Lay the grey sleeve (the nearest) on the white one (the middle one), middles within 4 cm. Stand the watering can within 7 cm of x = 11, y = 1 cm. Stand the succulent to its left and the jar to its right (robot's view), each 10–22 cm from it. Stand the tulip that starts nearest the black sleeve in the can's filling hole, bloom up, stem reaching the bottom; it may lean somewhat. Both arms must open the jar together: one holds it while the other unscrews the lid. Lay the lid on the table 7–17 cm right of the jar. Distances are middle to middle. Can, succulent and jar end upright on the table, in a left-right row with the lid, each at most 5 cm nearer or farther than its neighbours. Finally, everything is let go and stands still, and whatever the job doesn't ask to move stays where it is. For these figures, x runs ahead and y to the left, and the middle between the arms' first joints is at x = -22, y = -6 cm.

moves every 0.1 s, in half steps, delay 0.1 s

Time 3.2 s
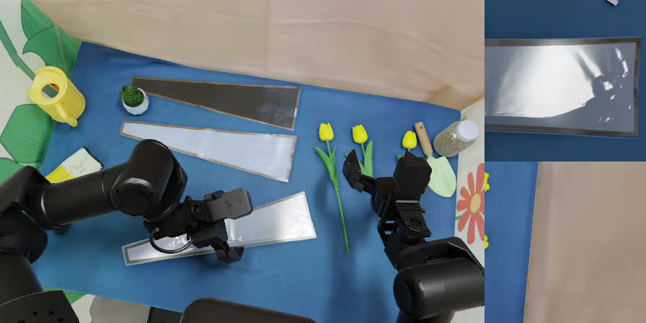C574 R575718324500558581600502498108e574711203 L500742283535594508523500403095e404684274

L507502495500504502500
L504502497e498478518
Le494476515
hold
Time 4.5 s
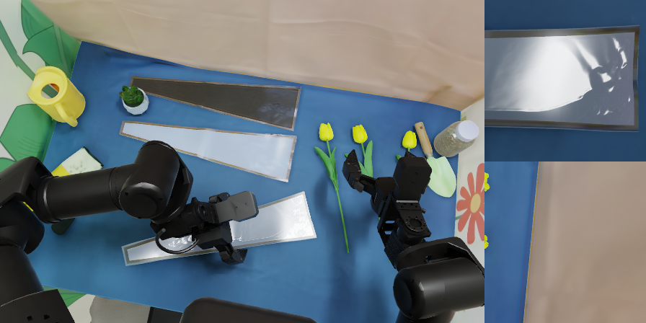C574 R575718324500558581600502498108e574711203 L502744282534594507522500402095e403680277

L500510498
L502508500
L502508498500498500495e497484508
L502510498500498500495e495480511
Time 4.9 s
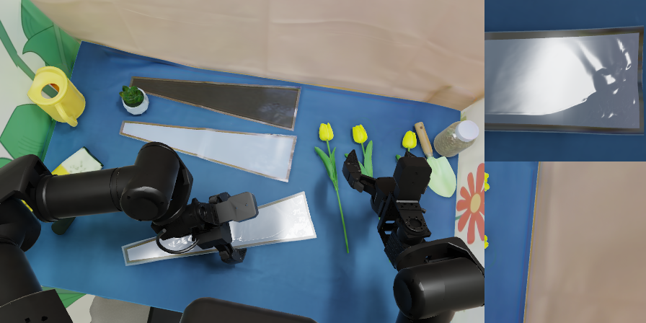C574 R575718324500558581600502498108e574711203 L502746282534594508522500403095e403678278

L498512500
L500510500
L500508500
L500510498
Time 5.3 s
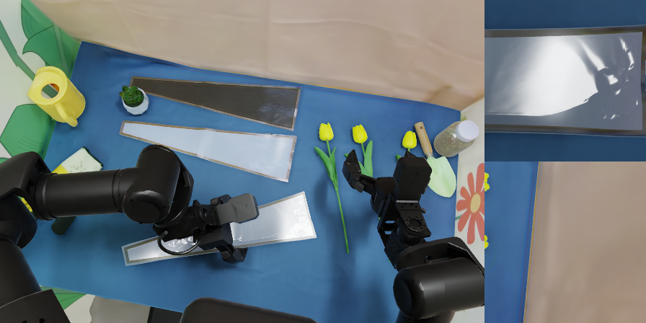C574 R575718324500558581600502498108e574711203 L502748283534594509522501403091e402677279

L500512498
L500510498e499488506
L500510498e499486508
L496512501
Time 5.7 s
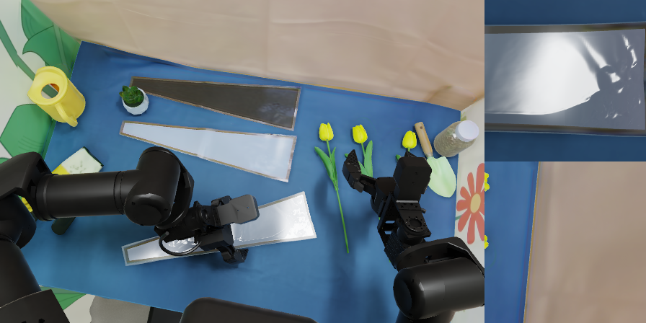C574 R575718324500558581600502498108e574711203 L502750282534594508522500403091e402676279

L498510500
L500510500
L500510498
L500512498
